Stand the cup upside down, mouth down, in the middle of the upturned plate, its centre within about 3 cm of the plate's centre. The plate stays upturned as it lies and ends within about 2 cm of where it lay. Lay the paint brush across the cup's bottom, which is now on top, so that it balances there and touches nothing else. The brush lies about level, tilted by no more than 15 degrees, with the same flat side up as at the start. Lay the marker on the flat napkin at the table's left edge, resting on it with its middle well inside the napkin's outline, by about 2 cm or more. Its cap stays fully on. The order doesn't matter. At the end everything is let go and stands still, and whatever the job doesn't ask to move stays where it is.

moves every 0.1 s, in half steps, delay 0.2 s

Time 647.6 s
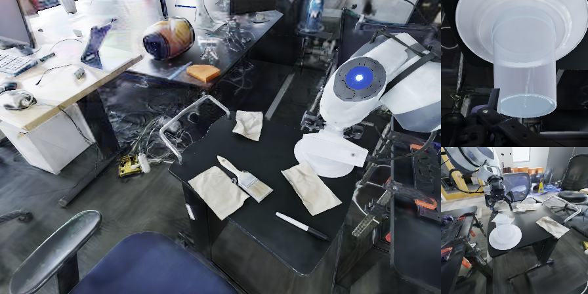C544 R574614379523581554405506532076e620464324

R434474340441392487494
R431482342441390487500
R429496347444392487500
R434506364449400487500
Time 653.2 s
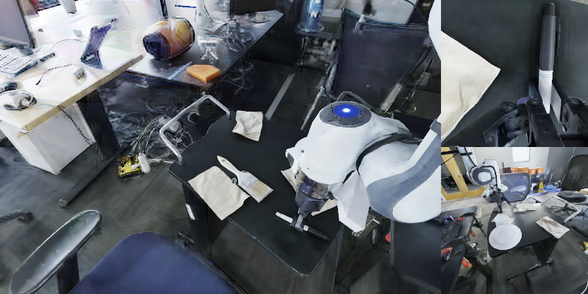C544 R548645327500600500448500415011e599481328

R503496500500500500489
R503496500500500500489
R503492500
R503488500
R503470500
R501452501
R477432514500504500490
R461418529500508497490
R424420553502518496490
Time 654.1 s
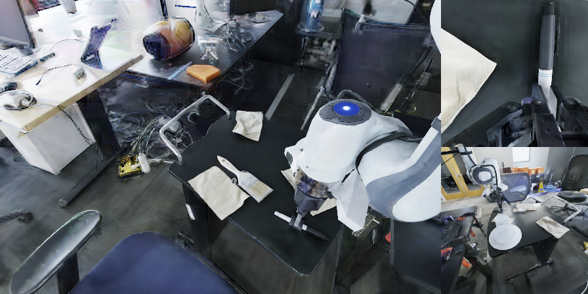C544 R545641327498600499447499415011e600479329

R389430569502524496490
R365450581502530496490
R353472586500532494490
R346494588500532494490
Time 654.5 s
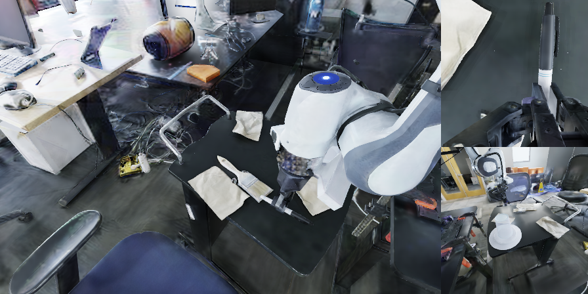C544 R532631335497600499440498420011e602477331

R343510588502532493490e429588515
R351528578502530493490e422602511
R360540567502530493490
R388556545500524494490
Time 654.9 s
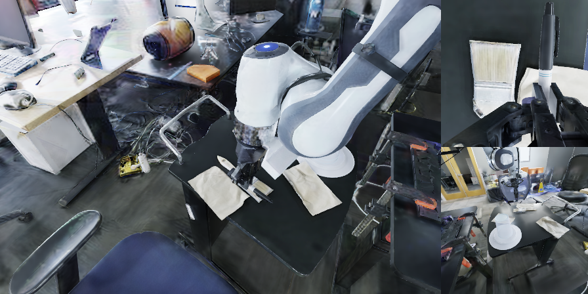C544 R510628349498600499429498429011e596483335

R414568532500520494490
R446568515502514496490
R467562506502510496490
R482542498502508496490
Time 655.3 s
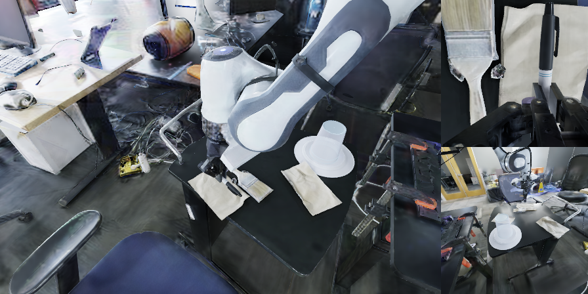C544 R497636356498600500424499435011e588496337

R487524495500506497490
R490508495500506497490
R492500497500506497490
R493498496500506497490
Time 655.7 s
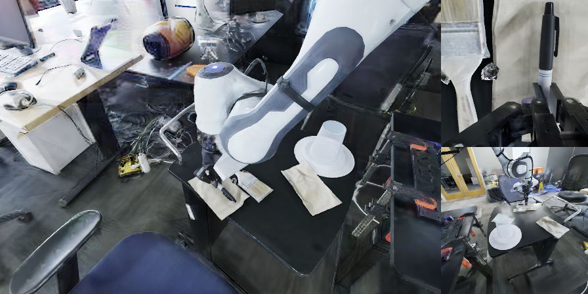C544 R496641357499600500423499436011e586501337

R496500496499506496490
R499502496499504496490
hold
hold
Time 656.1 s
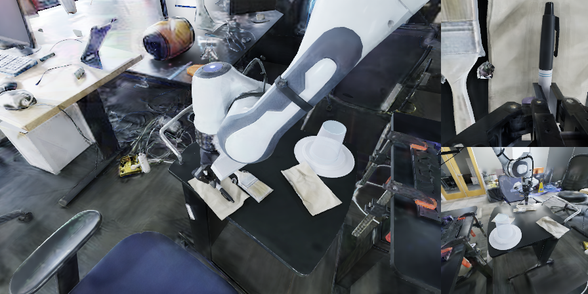C544 R495640356500600499422499437011e585502337

hold
hold
hold
hold
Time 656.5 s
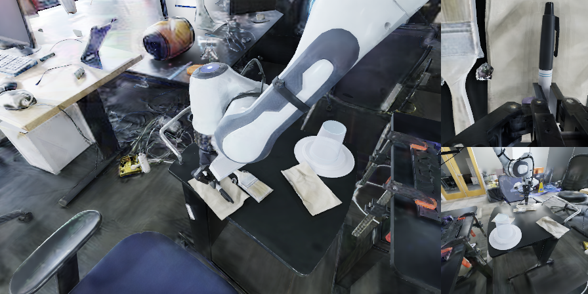C544 R495641356500600499422500438011e585502337

hold
hold
hold
hold
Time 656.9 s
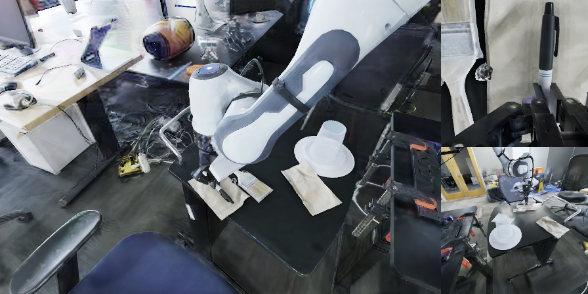C544 R495641356501600500422500438011e585503337

R501506501
R503512500
R503518500
R500520500
R499516501
R494512500
R493506501
R493504501
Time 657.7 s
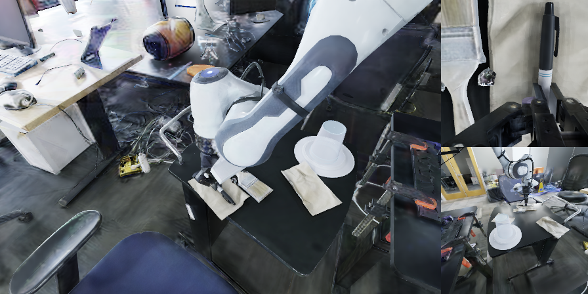C544 R496643356502600500422501438011e584504337

R493504501500500503523
R493504501500500503523
R493504501500500503523
R494504500500500503514
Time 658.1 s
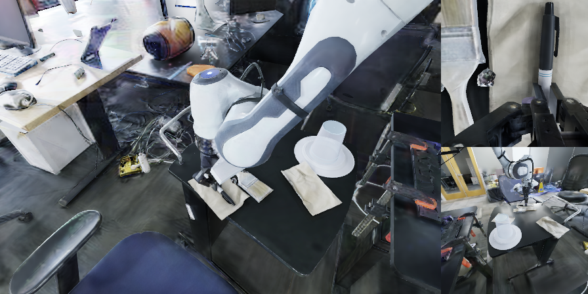C544 R495643356502600500422501438020e584504337

R496500501500500503505
R496494501
R499474501
R500454500
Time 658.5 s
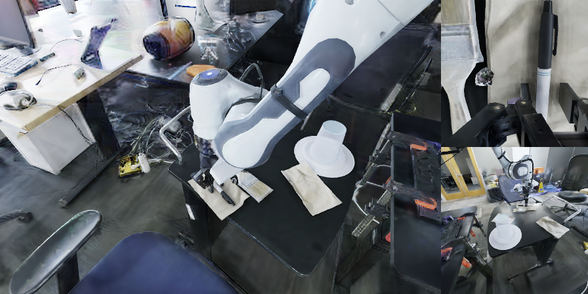C544 R495644356501600500422501438034e584504337

R514434512500498503526
R530418523500494500526
R561418541499488499523
R588426555499482496514
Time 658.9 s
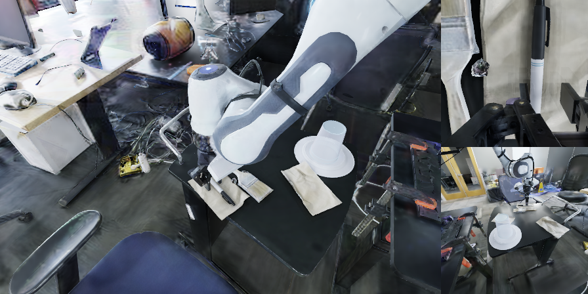C544 R493638358498600500422499438050e586500338

R600442559499480496505
R602456558499480496500
R587474542500482497500
R571486526501484499500
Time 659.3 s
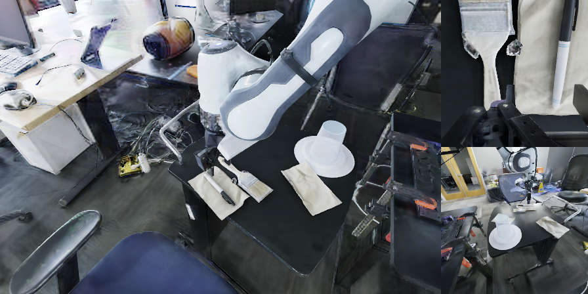C544 R500632367500600500425499434060e589494340

R552502509500488500500
R538512497500490500500
R529510492500490500500
R521508494500492500500
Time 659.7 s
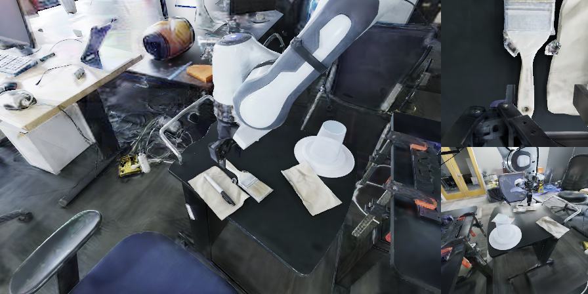C544 R507633371500600500427500431060e591491343

R517504495500492500500
R514502498500492500500
R514500498500492500500
R513498499500492500500
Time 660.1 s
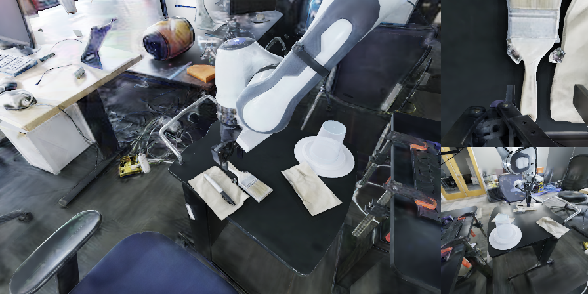C544 R508634370501600500428500431060e591491343

R513498499500492503500
R513498499500494503500
R513498499
R513494499
R509490497
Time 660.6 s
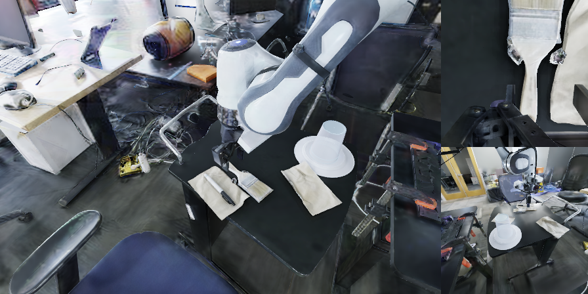C544 R508635370500600500429500429060e591491343

R506488497
R503488497
R503492497
hold
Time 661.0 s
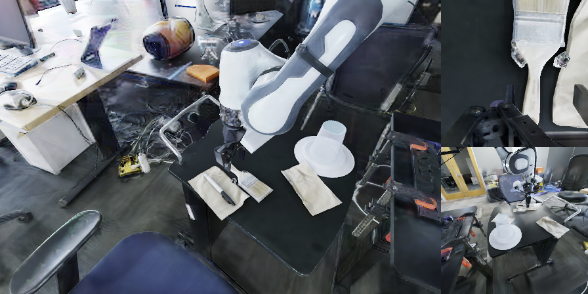C544 R509634370499600500430499429060e592490344

hold
R500504500
R499504501
R497504500
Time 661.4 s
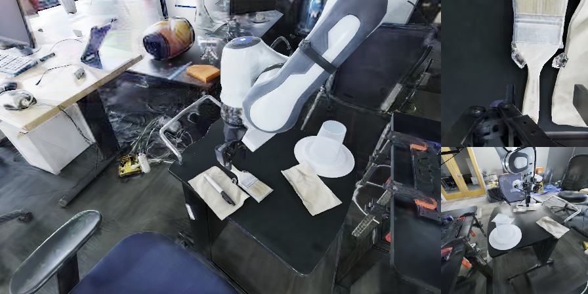C544 R510633370499600500430499429060e592489344

R497504500
R497504500
R497504500
R497504500
R497504500
R496504501
R496504501
R496504501
R497504503501500499472
R496502504501502499472
R495508510501504499475
R494512514500506500485
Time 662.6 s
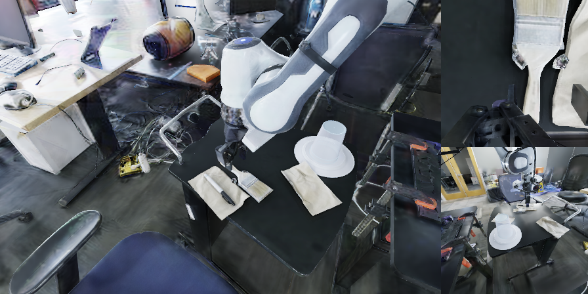C544 R510634370500600500430499429047e592489344

R494530517500508500494
R494546517500510500500
R493554513500508500500
R490556507500506500500
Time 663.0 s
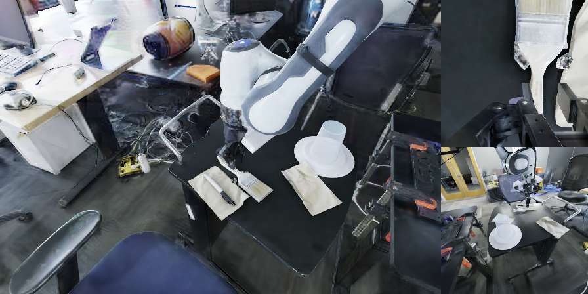C544 R510637372500600500429500430031e590492344

R489542503499506501500
R487528501499506501500
R487514498497506503500
R487504498497506503500
